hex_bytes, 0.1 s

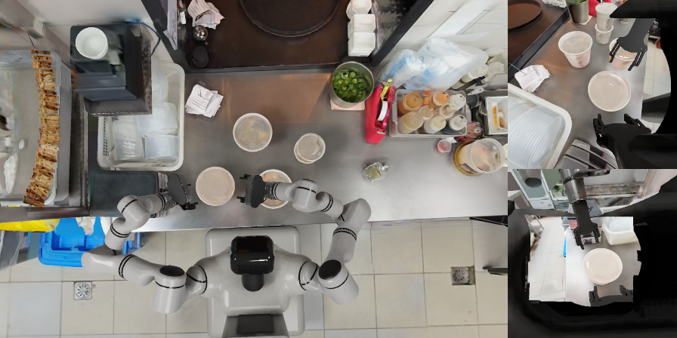R -32 1430 70, -58 81 8, 14 0 99, 62. L -215 1429 46, 36 92 15, 38 0 -92, 62. Camera 1537, 1 100 10, 100 -1 0

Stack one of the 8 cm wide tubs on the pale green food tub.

8057F680A8008008000007F5804808800800800000
